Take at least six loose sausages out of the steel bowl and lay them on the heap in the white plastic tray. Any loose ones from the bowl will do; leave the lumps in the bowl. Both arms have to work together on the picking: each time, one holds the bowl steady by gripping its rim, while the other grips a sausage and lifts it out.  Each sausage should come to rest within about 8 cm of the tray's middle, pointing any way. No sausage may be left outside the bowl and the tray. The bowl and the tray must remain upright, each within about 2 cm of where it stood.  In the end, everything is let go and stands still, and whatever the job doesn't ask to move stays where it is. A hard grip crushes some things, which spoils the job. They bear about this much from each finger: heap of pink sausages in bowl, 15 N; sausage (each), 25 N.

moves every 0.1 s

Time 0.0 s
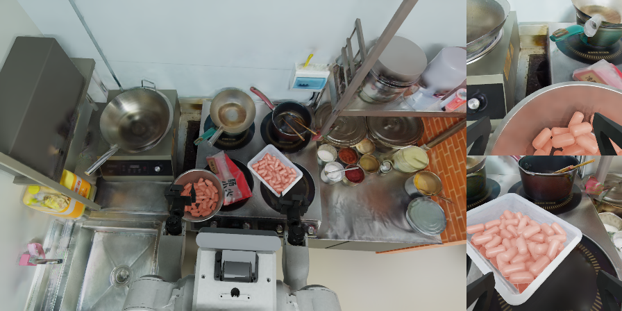C566 R579818345507539592600499493089e563804187 L454816353504537593600500496089e454805194

R487495500497497495500 L497501498499499498500
R475490500493494490500 L496502497497500497500
R462488500490488485492 L492503494495499494500
R459487502488484480492 L491503493495499493500
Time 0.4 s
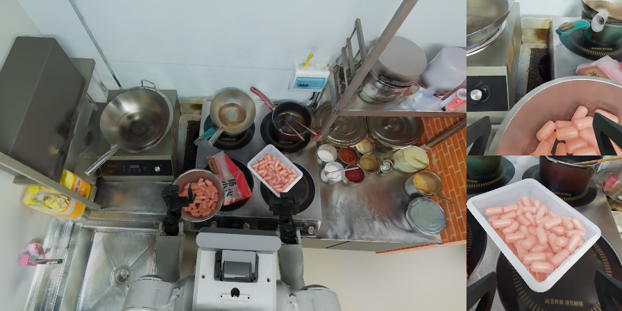C566 R566817343503550586599485505083e568804189 L450818351503541591600495499089e454805194

R461490503488481478490 L490503492495498492493e496499498
R465490504488480479494 L491504492494499492493e494499498
R468492504488479479491 L488503492494499493494
R467491505489479481494 L486502493495498493500
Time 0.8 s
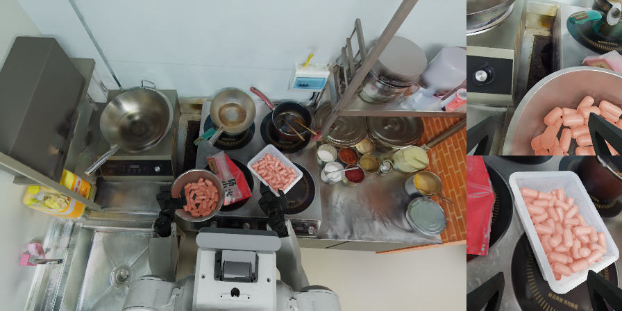C566 R554815344497564577587463534071e579808200 L444819348505549587599485503081e454804193

R459495501486476482491e458514533 L491502493495498492496
R453498498483471479494e482514547 L492503492494499492500e492500499
R454496500483467477491e510513564 L492503492494499492495e487499499
R454496501482464476494e527511577 L488503492494499494500
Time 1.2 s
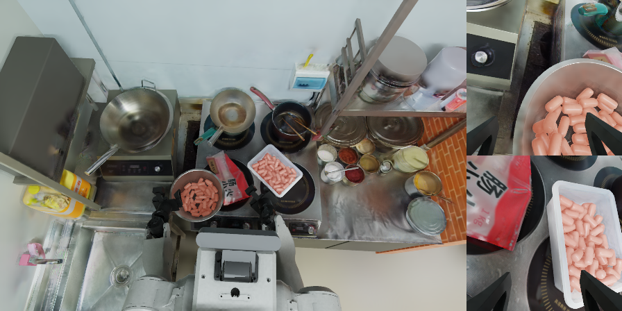C566 R542815343490573568572458555060e573811207 L441821345509555583596474507076e453804193

R455497501483461476491e531508583 L486505493495498494494
R458497502484459477495e527505585 L492506493495498492495
R459497502485458479491e518502582 L497508496496499493493e486499498
R460497502487458482494e513499580 L501509499498500495500e479497496
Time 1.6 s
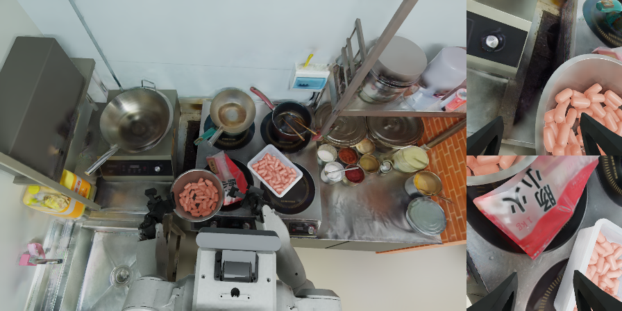C566 R525815343479586546531461587047e580813229 L436823342511560580593466513066e452804193

R459497503488458485491e510495578 L500506501
R459497503490459487494e510491577 L498504500
R457497504491459491491e508488575 L502501501e485498498
R454497504491458494494e505485574 L503501502e480497497
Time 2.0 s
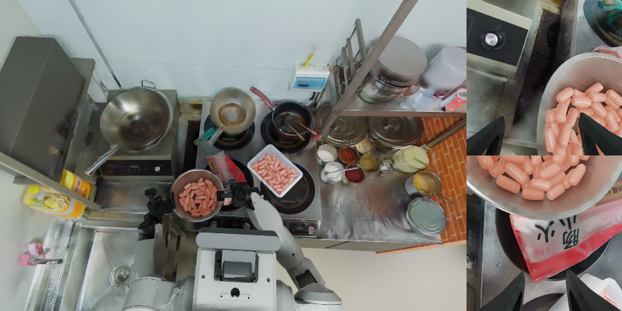C566 R512816342473592528492469595036e583812246 L435824342510560579593465514065e447803192

R449498504493459497491e499483571
R444499505494459499494e492481570 L498500500
R446502505495467500495e489482560
R451505506497476500500e486484550 L502500501e477495497
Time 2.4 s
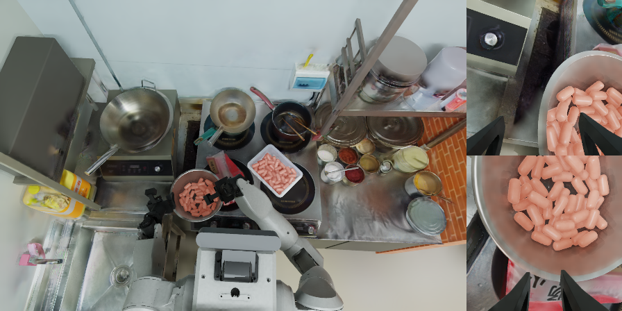C566 R492818341467594504448478582026e583807267 L435824342511560579593465513065e443803191

R469501507499488500500e490489531 Le477495497
R490495507 L498500499
R502496505 L497500499
R503499502 L503501499
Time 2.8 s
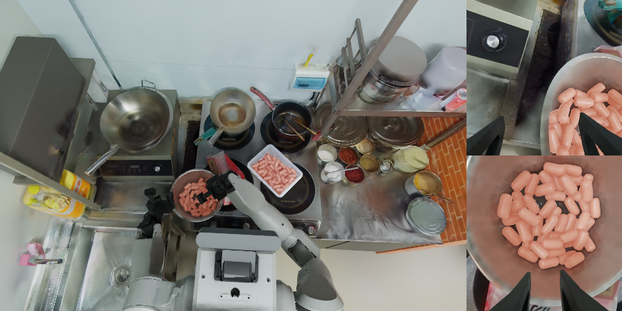C566 R486818343466594501442478578026e580804274 L435824342511560579593466513065e439802191

R503499501 L504501500
R502499501
R502499501
hold
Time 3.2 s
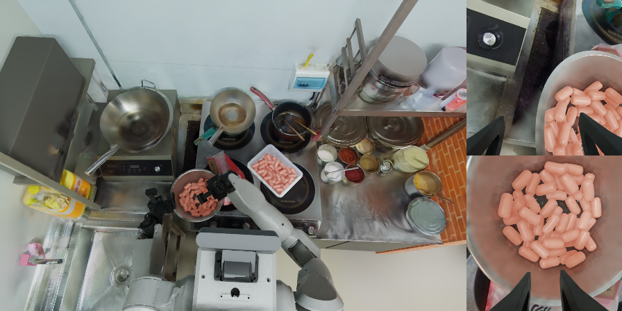C566 R486818343466594501442478579026e581804274 L435824342511560579593466513065e439802191

hold
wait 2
R493505501501494502500 L501506500500500500495
R486511502501489504500 L503512500500500500495
R479515503502482507500e507491516 L506520500499500500492
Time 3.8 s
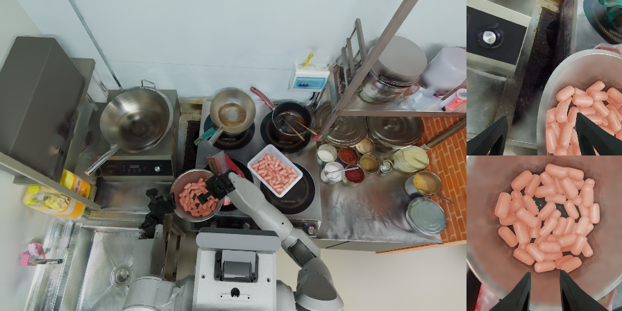C566 R483821343462593499435474572026e581804275 L436827342511560579593466513059e438801191

R476517502503477509500e509488522 L508523500499500500492e488497498
R481514507506475509495 L507518500500500500492e486496498
R486513512506477509495 L503514500499501501492
R482515505506477510500 L498507500500500501492
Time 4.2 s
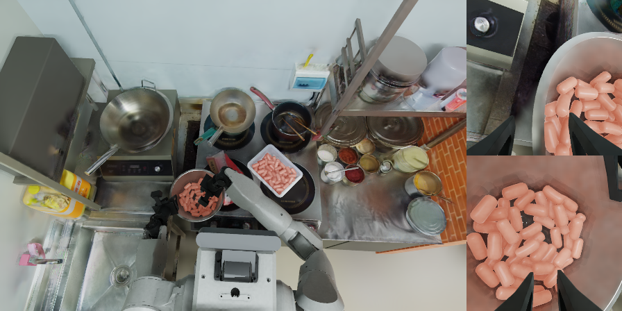C566 R475826345452587491419460543021e583801281 L439834342512561579593466513045e434800190

R479517502506477512500 L500503501500500500492
R477518501506478512500 L500500501500500500492
R476520501506480511500e491495512 L500499501500500500492e491498500
R478518500504489506500 L500500500500500500492e489497500
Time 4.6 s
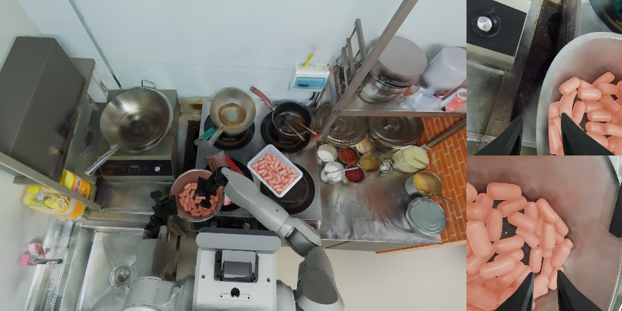C566 R467835345443580483418444515021e581799284 L439834342511561579593466514032e434800190

R484517499501497501500 L501500500500501501492
R487514497 L500500500500500500492
R487512495 L500500500500500500492
R490511494e497499503 L501500500500500500492
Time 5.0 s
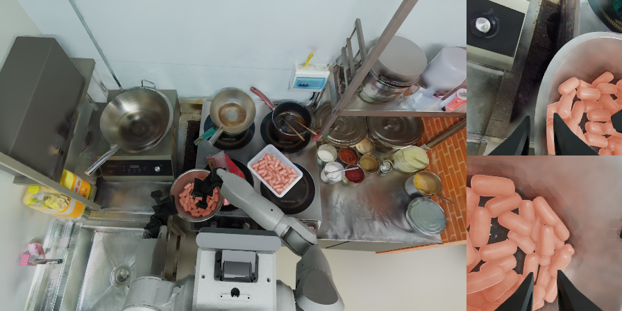C566 R462840345442580483418444513021e577799285 L439834342511561579593466513019e432800190

R492508495e499497505 L500500500500500500492
R496503500 L500500500500500500493e491497499
R499498505 L499500500500500500494e491497500
R499498503 L497500499500500501495
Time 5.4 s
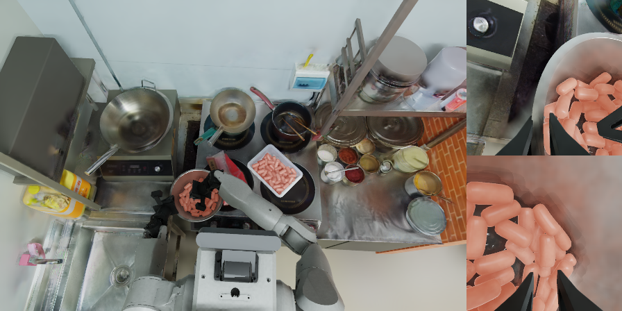C566 R461842343443580482418444513021e577799286 L439834342512560579593465513013e430799190

L500501499500500500495
L500501500500500500506
hold
hold
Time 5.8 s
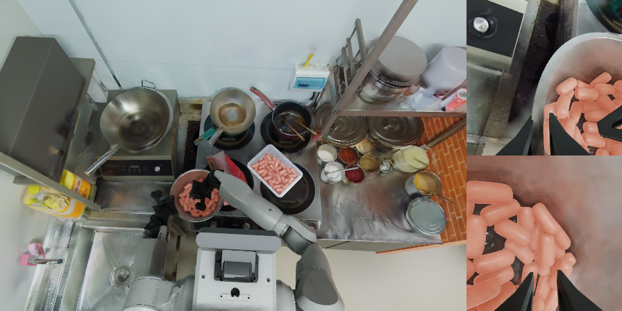C566 R461841344443580482418444513021e577799286 L439834342512560579593465512013e430799190

R494506498
R488513496499499499500
R485518495
R482517493
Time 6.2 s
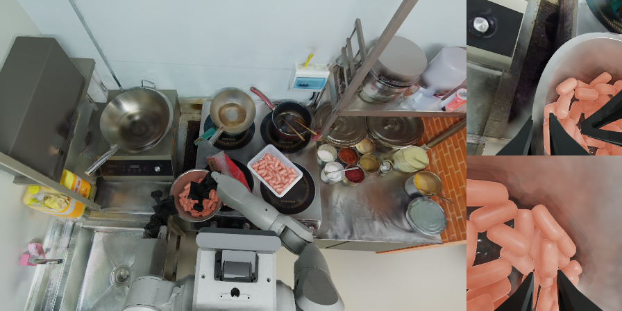C566 R457847343443580481418445514021e574799286 L439834342512560579593465512013e430799190

R485514494
R489514495e494499502
R493511495e498498503
R496507497
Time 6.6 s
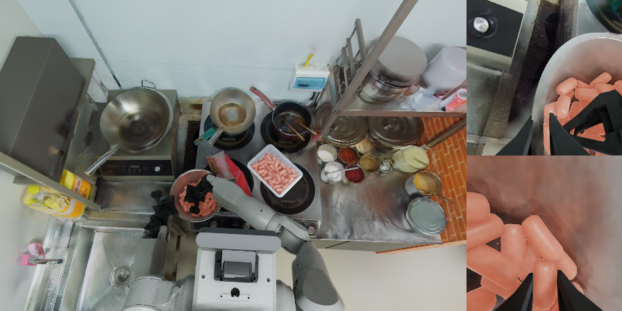C566 R453851341442579481418444513021e571799286 L439834342512560579593465513013e430799190

R498503500501500499495
R499503500501500500495
R500503500500500500491
R501502500500500499492
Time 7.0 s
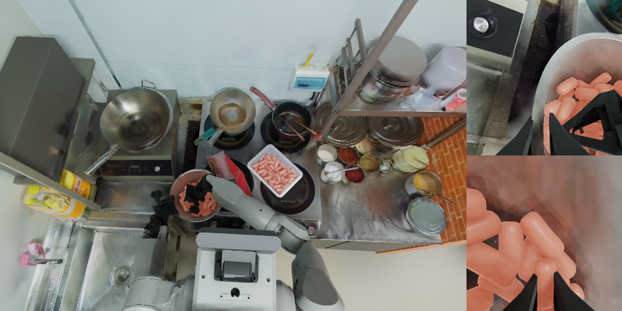C566 R452851342442580481418444513011e570799287 L439834342512560579593465513013e430799190

R501501500500500499495
hold
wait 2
R504496501
R507490502
